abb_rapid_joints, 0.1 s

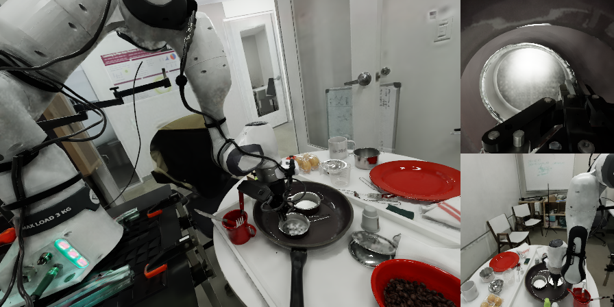R joints 7 59 -5 -120 6 179 -9, 501 -8 33, 2 -7 -100, -13 99 -7, 6. Camera 228 -453 506, 31 88 -35, 87 -41 -26
MoveAbsJ [6.8,58.6,-4.7,-119.9,5.5,179.1,-8.9], vmax, fine, tool0;
g_MoveTo 6.5;

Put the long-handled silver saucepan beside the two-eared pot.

g_MoveTo 2.8;
